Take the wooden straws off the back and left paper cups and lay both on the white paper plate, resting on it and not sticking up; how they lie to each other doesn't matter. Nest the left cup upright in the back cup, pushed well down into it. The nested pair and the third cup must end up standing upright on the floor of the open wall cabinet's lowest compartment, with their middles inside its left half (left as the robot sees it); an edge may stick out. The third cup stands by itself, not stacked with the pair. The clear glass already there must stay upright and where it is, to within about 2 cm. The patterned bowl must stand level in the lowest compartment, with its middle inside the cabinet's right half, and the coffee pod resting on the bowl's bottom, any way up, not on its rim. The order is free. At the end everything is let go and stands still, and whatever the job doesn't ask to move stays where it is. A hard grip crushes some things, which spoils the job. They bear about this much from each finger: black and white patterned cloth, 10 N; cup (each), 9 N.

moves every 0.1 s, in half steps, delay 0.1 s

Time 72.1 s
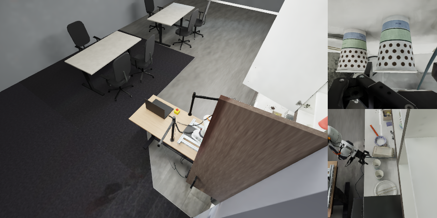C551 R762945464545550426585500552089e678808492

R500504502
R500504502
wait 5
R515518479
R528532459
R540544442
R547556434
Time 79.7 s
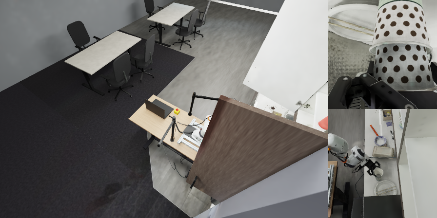C551 R757938418522552418596503527083e674808477

R510512500498498492500
R508502500498498494500
R508498498498498494500
R506496498498498494506
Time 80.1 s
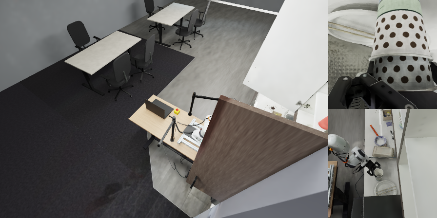C551 R757941418522552417596503527083e677809476

R506496500498498494506
R504498500498498494500
hold
hold
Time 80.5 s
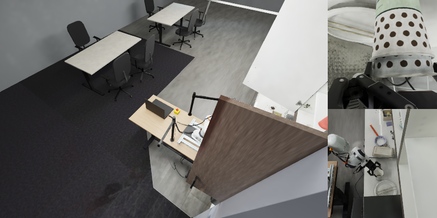C551 R758940418524550417596501528089e677809476

R496502502
R496500502
R496500502
R496500502
